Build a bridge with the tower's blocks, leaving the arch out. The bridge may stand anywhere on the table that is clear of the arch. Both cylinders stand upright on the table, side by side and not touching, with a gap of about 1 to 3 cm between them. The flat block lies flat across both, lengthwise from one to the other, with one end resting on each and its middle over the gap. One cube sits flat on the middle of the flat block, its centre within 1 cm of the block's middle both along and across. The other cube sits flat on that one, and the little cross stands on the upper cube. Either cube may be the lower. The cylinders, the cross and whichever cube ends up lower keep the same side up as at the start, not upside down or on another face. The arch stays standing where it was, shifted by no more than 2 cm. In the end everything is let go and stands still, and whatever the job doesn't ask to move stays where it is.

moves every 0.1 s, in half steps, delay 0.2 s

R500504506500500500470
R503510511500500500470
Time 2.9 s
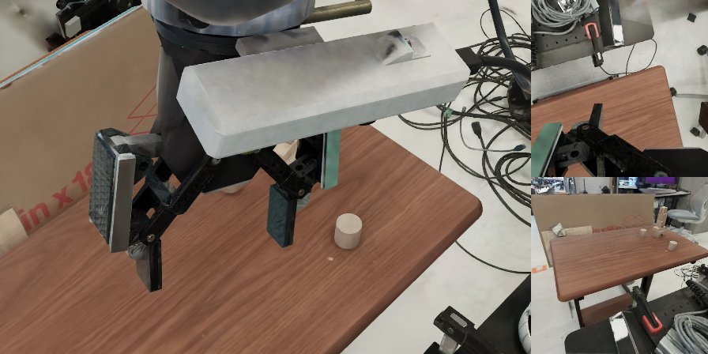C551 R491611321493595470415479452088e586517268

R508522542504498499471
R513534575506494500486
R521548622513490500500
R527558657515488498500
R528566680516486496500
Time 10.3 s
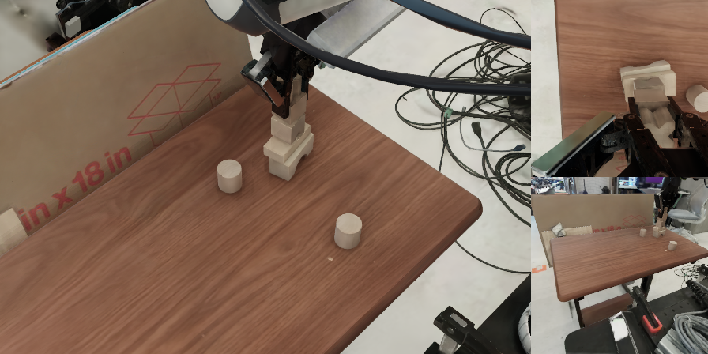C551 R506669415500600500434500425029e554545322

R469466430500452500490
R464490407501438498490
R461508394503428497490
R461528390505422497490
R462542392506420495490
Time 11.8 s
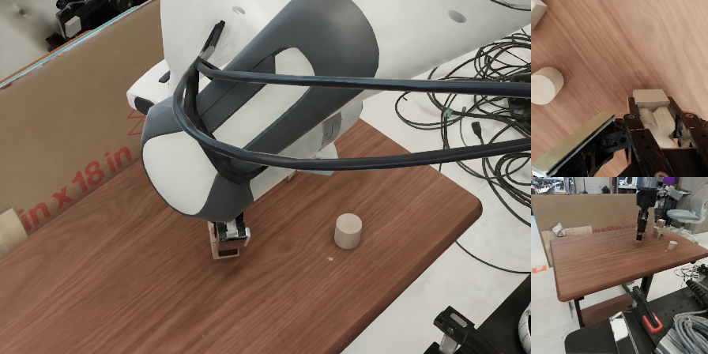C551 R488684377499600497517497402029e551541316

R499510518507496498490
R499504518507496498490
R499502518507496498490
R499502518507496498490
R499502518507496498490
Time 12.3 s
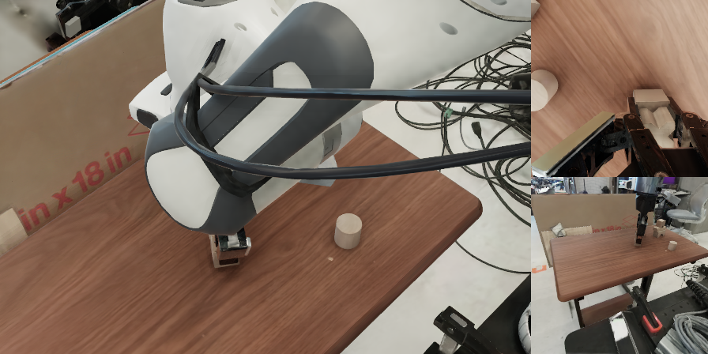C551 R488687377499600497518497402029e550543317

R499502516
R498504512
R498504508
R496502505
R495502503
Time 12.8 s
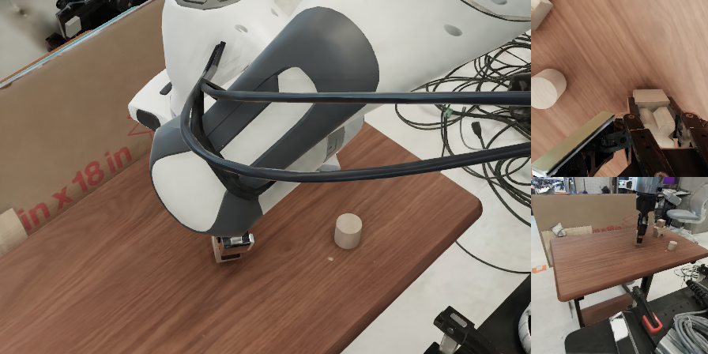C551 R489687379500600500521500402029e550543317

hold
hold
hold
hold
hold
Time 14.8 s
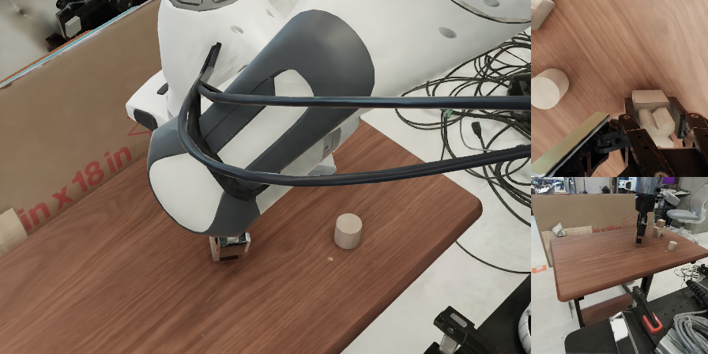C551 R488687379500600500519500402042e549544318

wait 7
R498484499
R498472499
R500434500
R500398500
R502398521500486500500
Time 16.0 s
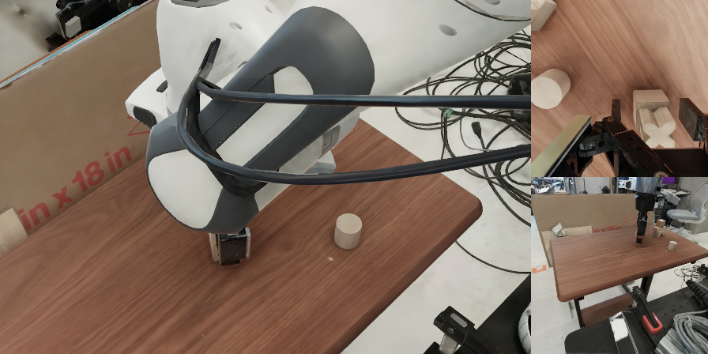C551 R488686380500600500519500402058e550543317

R504412543499474502500
R506452581497454503500
R509488614497440503500
R506526617497440503500
R498554608497448503500
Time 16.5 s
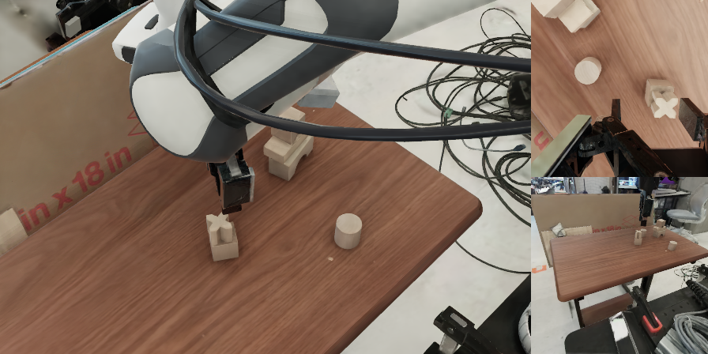C551 R489670387502600501532501405058e554539315

R491566570495464503500
R484566539495478503500
R482546518498486501500
R485524508499490502500
R488508505499492504500
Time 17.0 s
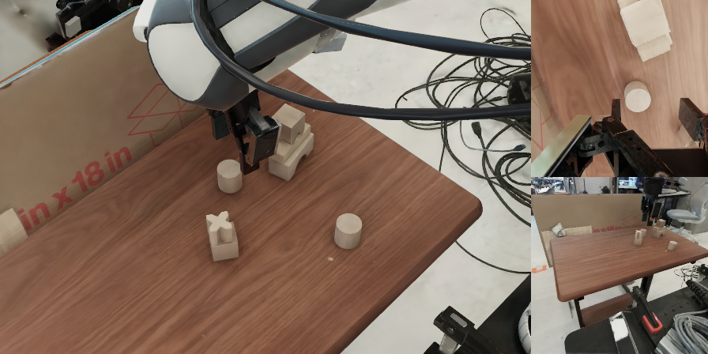C551 R491677402501600500553500415058e554547324

R491500503499494504500
R493500504499494504500
R495502503499494502500
R498504501
R499504502
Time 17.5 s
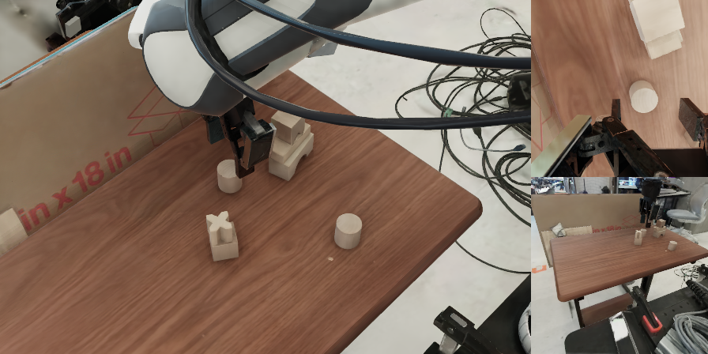C551 R489678403501600500555500416058e553549325

R499506502
R499504502
R499504502
hold
hold
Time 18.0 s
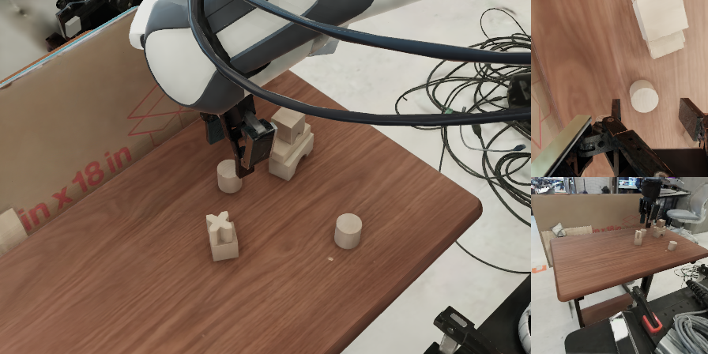C551 R489679403500600500556500417058e553549326

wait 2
R500508500
R500518500
R498534499
R498548501
R497550503
R499546504
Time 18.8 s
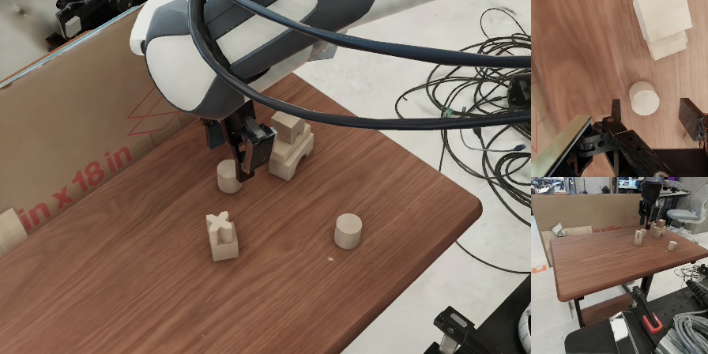C551 R489681403501600499557499418058e553551327

R498530506
R500514506
R500502506
R502496507
R503496505
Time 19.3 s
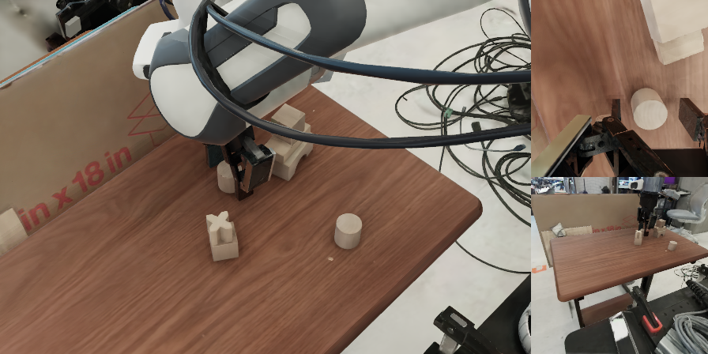C551 R489688402500600499557499418058e552555329

R503498503
R503498503
hold
hold
hold
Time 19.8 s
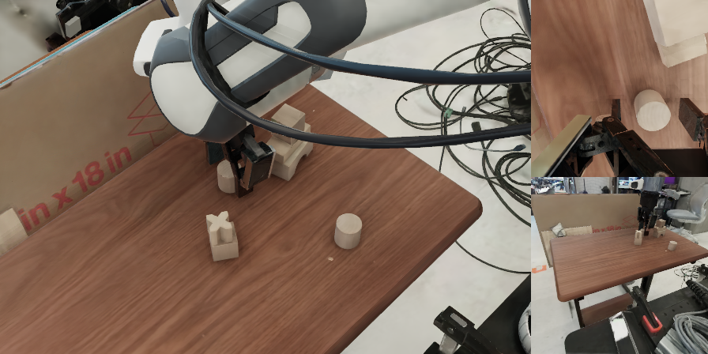C551 R489688403500600499557500418058e552555329

R499500496
R499500496
R501498496
hold
hold
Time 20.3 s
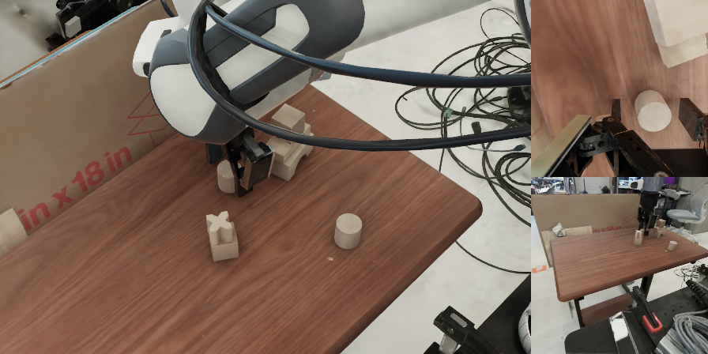C551 R489688403500600500556500417058e551555329

hold
hold
hold
hold
hold
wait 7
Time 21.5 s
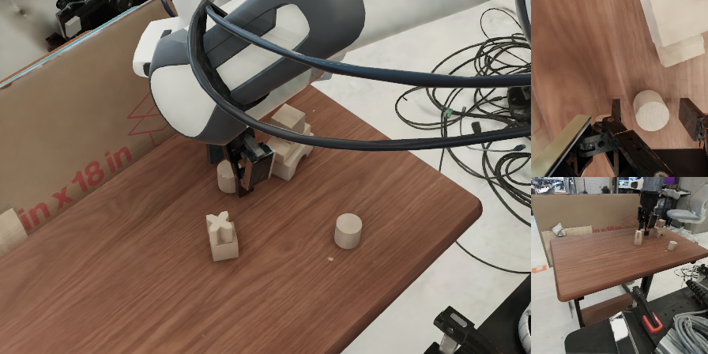C551 R489688403501600500556500417058e551554329

hold
R499502502499500502460
R499502502499500502460
R500502500499500502460
R500502500499500502460
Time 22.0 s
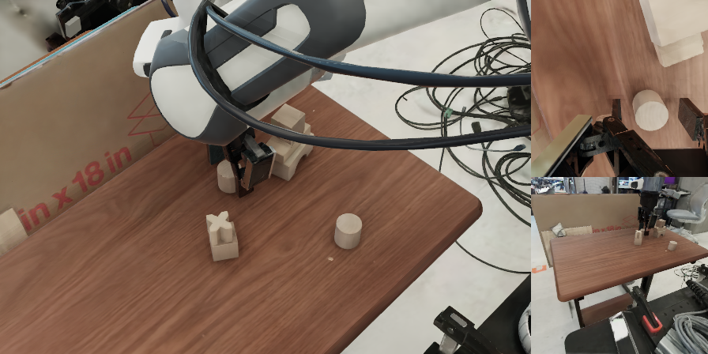C551 R489688403501600500556500417049e551554329

R500502500499500502472
R498502499498500499472
R499502498498500499472
hold
hold
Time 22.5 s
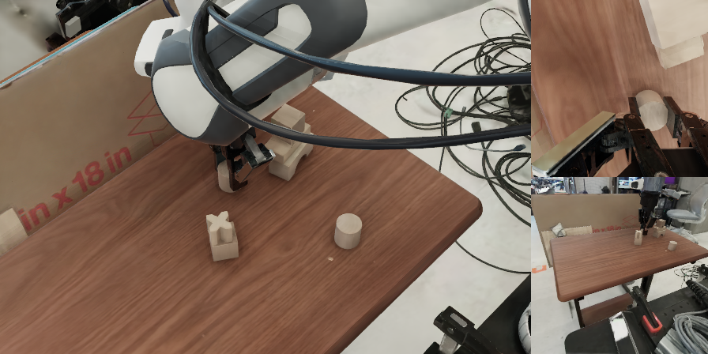C551 R489688403500600500556500417028e552554328

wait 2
R499488498
R501474498
R513448485500506500490
R525424474500510500490
R557434438500524500490
R584454404500536500490
R608480374499546502490
R621500359499550504490
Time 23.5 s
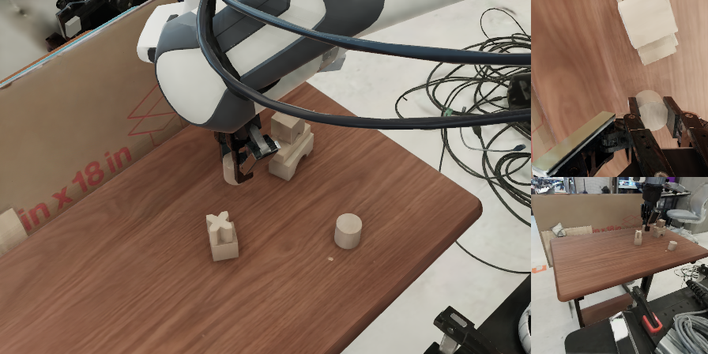C551 R492681400501600500551500414028e554548325

R610508373501546504490
R595508395501540502490
R560508435503528503490
R531510466503520505490
R509510490503512505490
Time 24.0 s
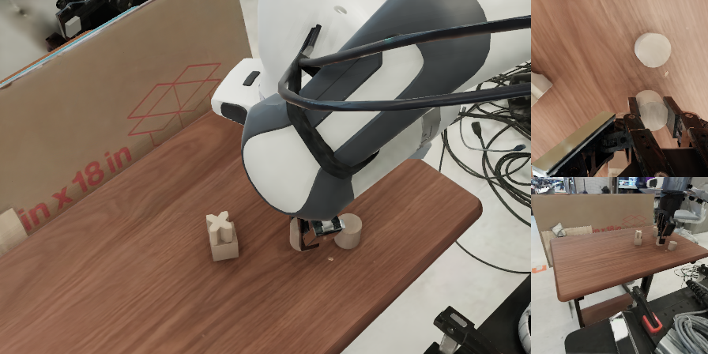C551 R511684378502600499528498404028e560536315

R499514502503508505490
R495512509503508503490
R493512510503506503490
R492512512503506503490
R492508512503506503490
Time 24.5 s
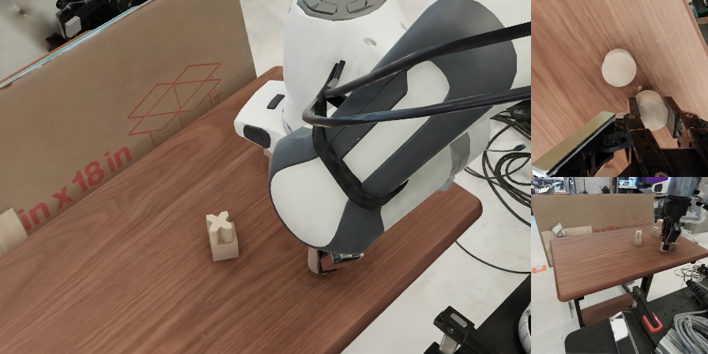C551 R515686374502600499524498403028e561534314

R492506512503506503490
R490504512503504503490
R490502512503504503490
R491504510
R492504506
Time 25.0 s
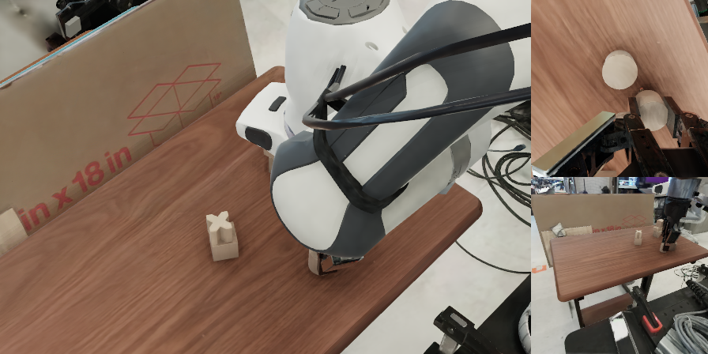C551 R515687374501600499523499403028e561535314

R494502505
R496500505
R498500506
R498500506
R499500504
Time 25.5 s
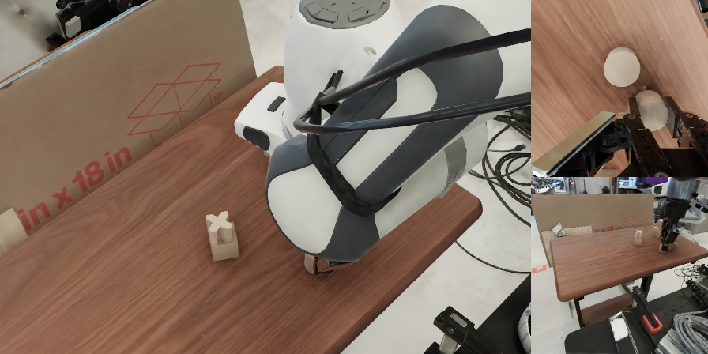C551 R514688374500600500521500402028e560535314

hold
hold
hold
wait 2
R502498501500500500530
R502498501500500500530
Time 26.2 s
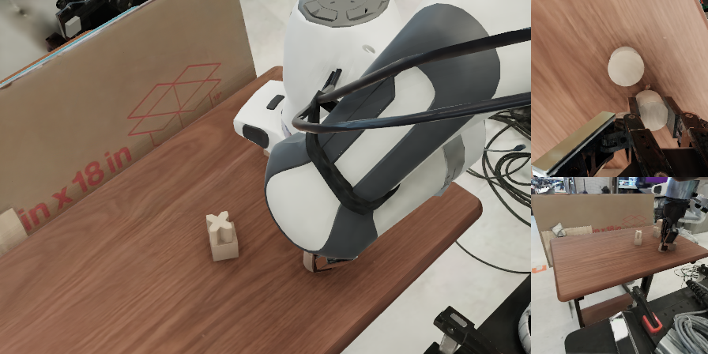C551 R514688375500600500521500402028e560536314

R502498501500500500530
R502500501500498500522
R502500499500498500510
R502500501
R502500501
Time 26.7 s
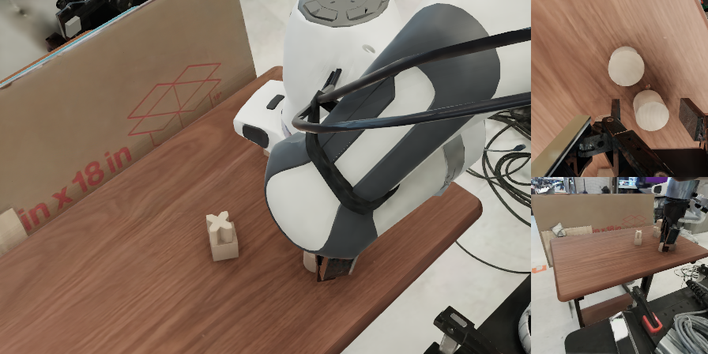C551 R514688375500600500521500402058e560536314

R502500499
R502500499
R502500501
R502500499
R502500499
R502488501
R502476499
R501436502500504500500
R498396506498506499500
R493384529500522500500
R487388548500536500500
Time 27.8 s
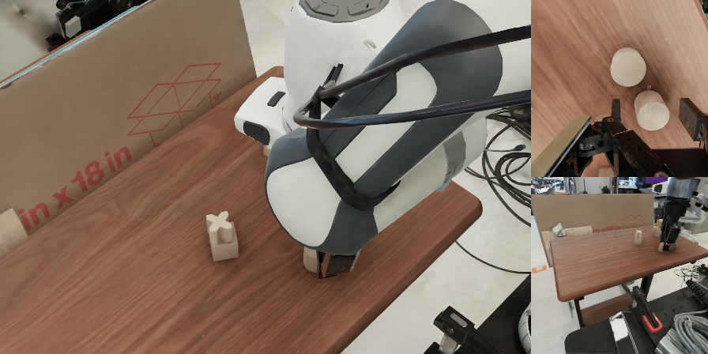C551 R514686376500600500521500402058e560535314

R480424584500560500528
R476460612500578500528
R471490635500590500527
R463510648498596499515
R460520636498588499500
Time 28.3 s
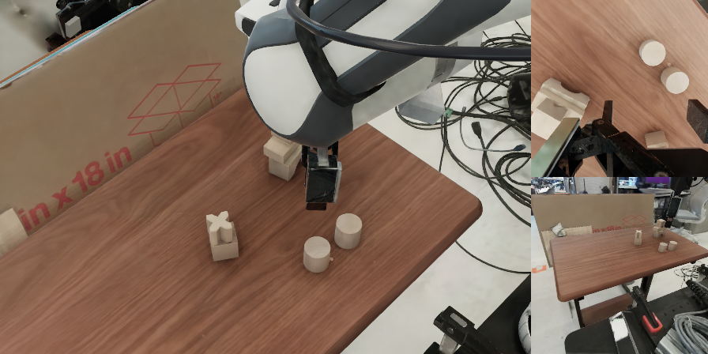C551 R512668389499600501493501400076e563532310

R456522622499578498500
R463518587499554498500
R468512555499538498500
R477504528499522498500
R484498512499514498500
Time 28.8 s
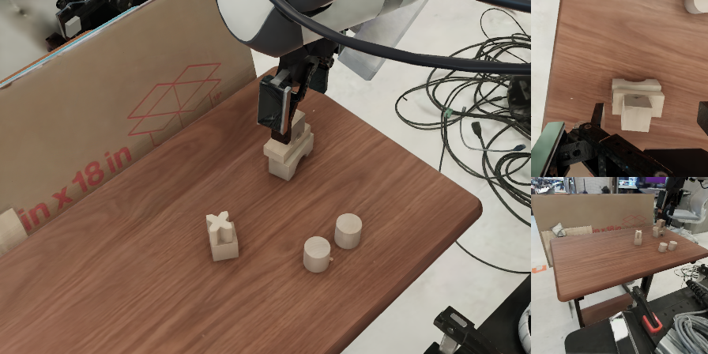C551 R509670410499600500449500414086e558542321

R488496505501510498500
R489496501501510498500
R492498500501508498500
R492498500501508498500
R492498500501506498500
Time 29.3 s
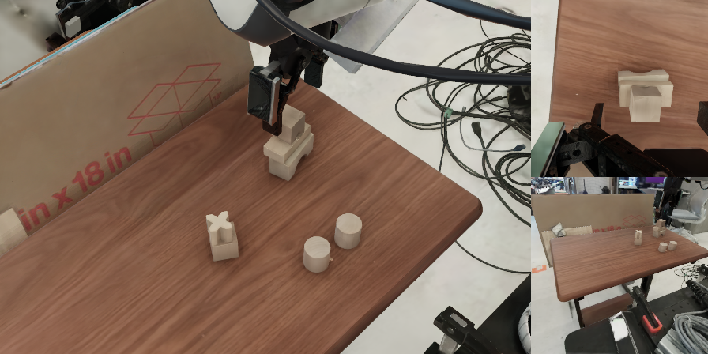C551 R507671413499600500445499416086e556544323

R494498500
hold
hold
R501504502
R501504502
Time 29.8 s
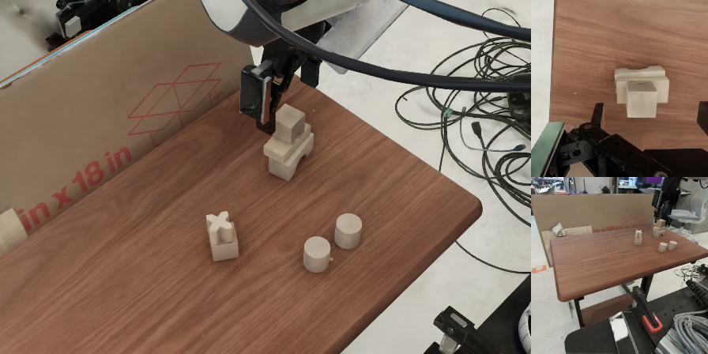C551 R506670412500600500443500418086e555544322

hold
hold
hold
hold
hold
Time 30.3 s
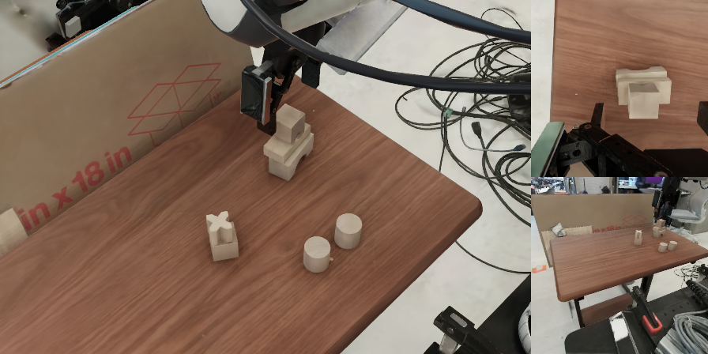C551 R506670413500600500442500418086e555545322

R501506498
R501514498
R501532498
R500546500
R499556502
R499562504
R496552505
R496542507
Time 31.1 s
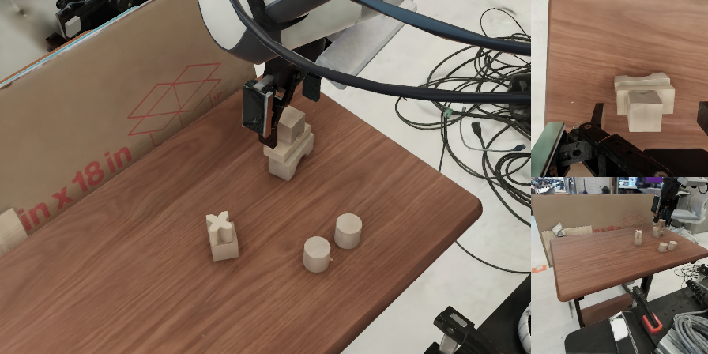C551 R507676412501600499442500418086e554547324

R496524507
R496510507
R496500505
R496496505
R497498503
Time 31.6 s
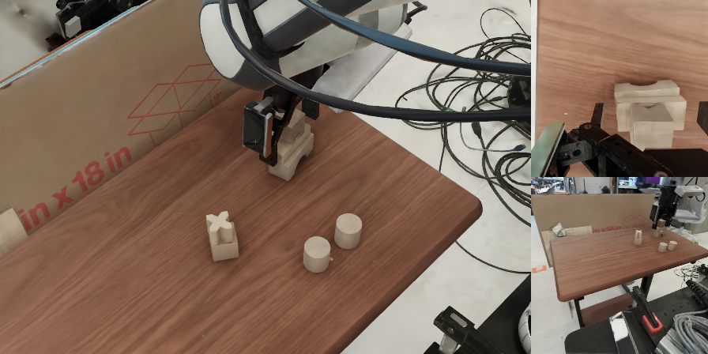C551 R507683412501600499442500418086e552551326

hold
hold
hold
hold
hold
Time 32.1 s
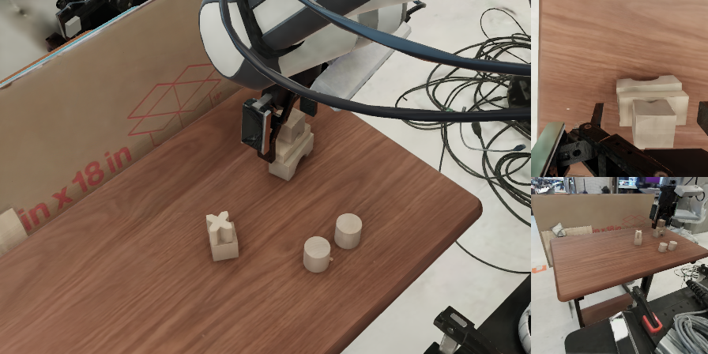C551 R506683413500600500442500418086e552551326

R501500496
R503500497
R503500497
hold
hold
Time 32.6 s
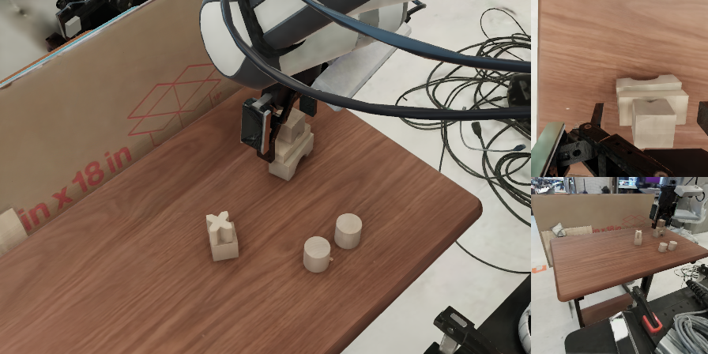C551 R506683413500600500442500418086e553551327

hold
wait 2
R501498498500500500460
R501498498500500500460
R501498498500500500460
R501498498500500500460
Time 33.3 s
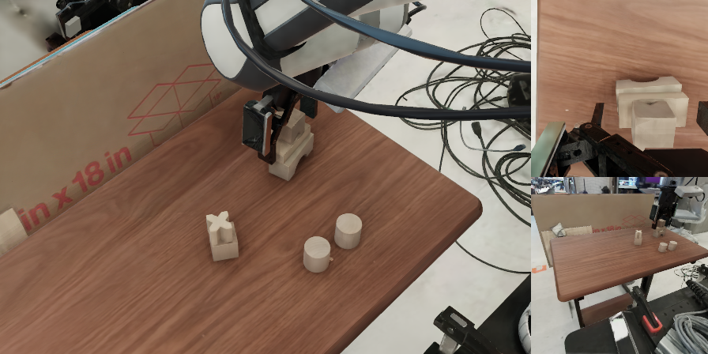C551 R506683413500600500443500418077e553551327

R501498498500500500460
R500498500500500500460
R500498500500500500460
hold
hold
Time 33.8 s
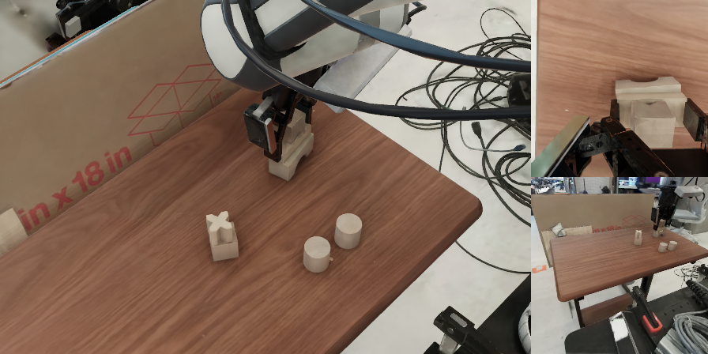C551 R506683413500600500443500418060e553550326

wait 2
R501484498
R501472496
R510464474500506500490
R519458451498510499490
R533470408499518498490
R543482375499528498490
R550492350501534498490
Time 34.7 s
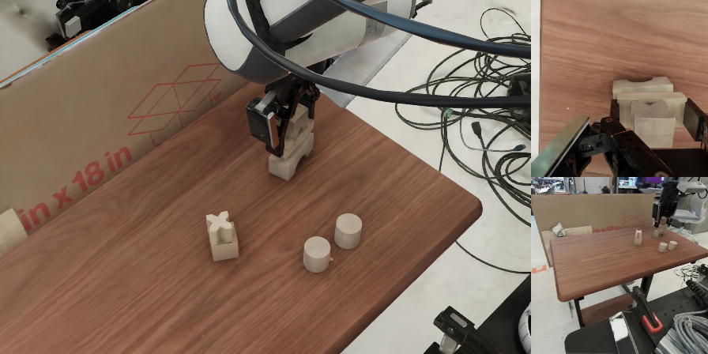C551 R507679410499600500442500419059e554546324

R554498339501536498490
R549498360501532498490
R544494386501528498490
R528498429502522499490
R516502463502516499490
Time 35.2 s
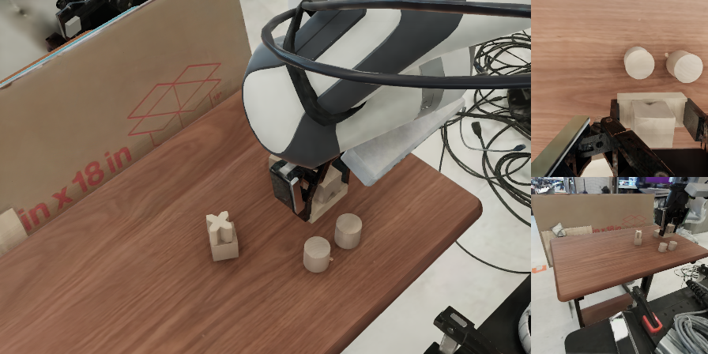C551 R515679386499600499430499429059e558535313

R504510489502512499490
R498516501502510499490
R493518508502508499490
R493518510502508499490
R493518510502506499490
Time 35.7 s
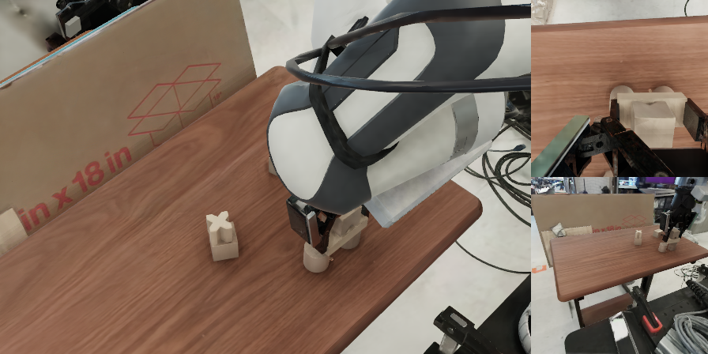C551 R519680378499600499426499433059e560531308

R492516512502506499490
R490514512502506499490
R490512512502506499490
R490510512501506498490
R491510510501506498490
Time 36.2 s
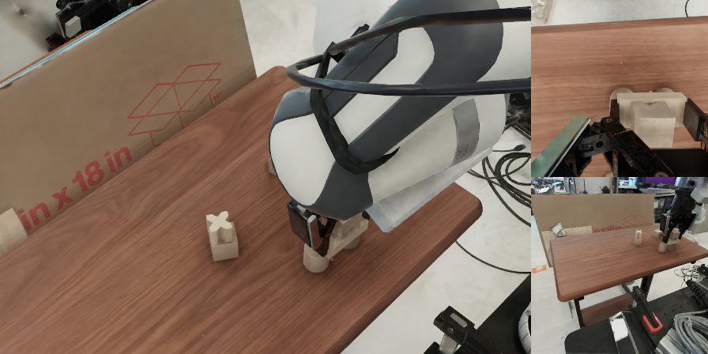C551 R519681377499600499426499433059e560532309

R491510510501506498490
R490508512
R492504512
R495502511
R498500506
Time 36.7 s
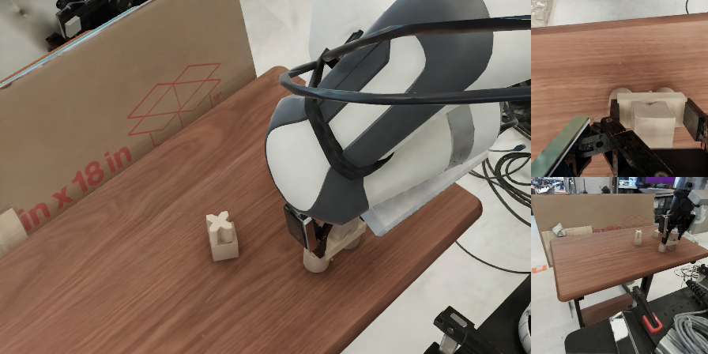C551 R519682378500600500424499435059e559532309

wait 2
R503498497
R503498497
R503498497
R503498497
R503498497
R503498497
R503498497
R503498497
R502498499
R501498498
hold
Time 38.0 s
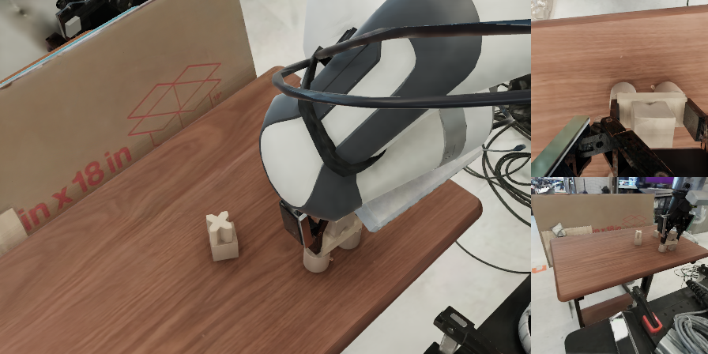C551 R518683379500600500424500435060e558533310

hold
R501498498500500500527
R501498498500500500527
R501498498500500500527
R500498500502500501521
R500496500502500501509
hold
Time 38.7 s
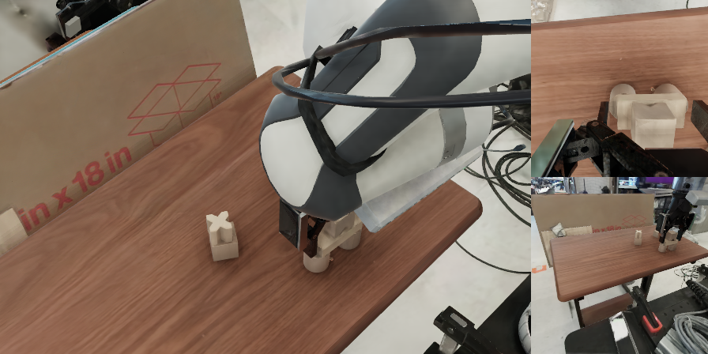C551 R518683379500600499424500435082e558533310

hold
hold
hold
hold
hold
hold
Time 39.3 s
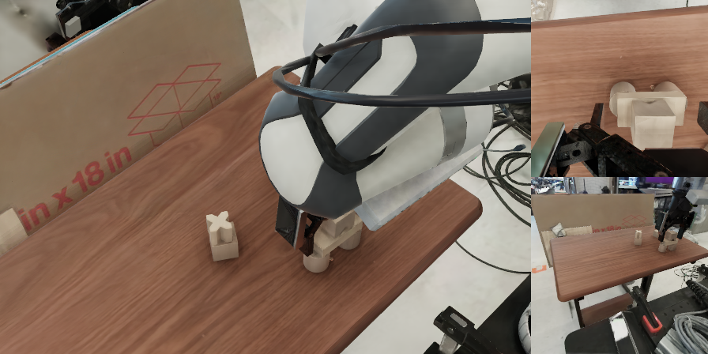C551 R518682379500600499424500435086e558533310

R501488498
R500474500
R498436501
R498402499
R476404497499512498500
R453420496499524498500
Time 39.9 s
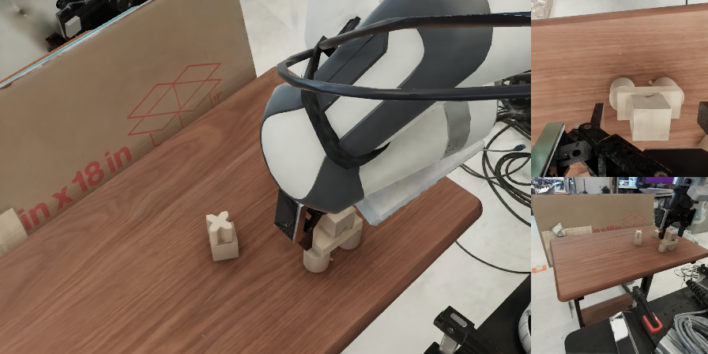C551 R517678379499600500423499436086e559531308

R408454499499544496472
R370486506499558496472
R355520514498562493473
R356544520498560493488
R393560528498544493500
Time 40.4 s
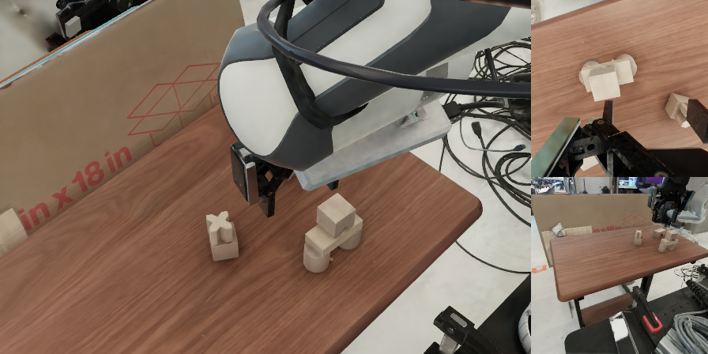C551 R505664377497600500410497456064e561528301

R429566533498530493500
R463552531497516495500
R481534528497508495500
R487518523
R486510517
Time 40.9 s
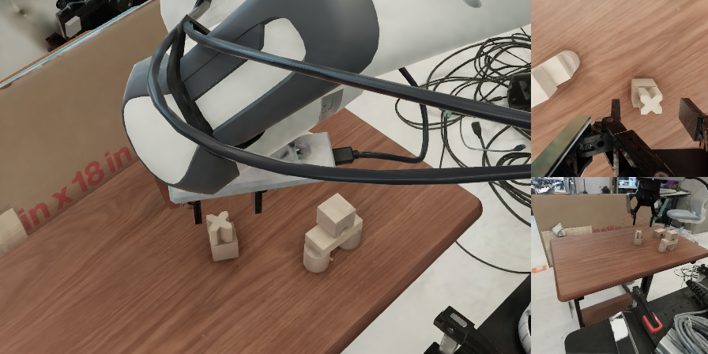C551 R489671377499600500402499479058e551534305

R486510512
R487512509
R489514509
R489514507
R494510505
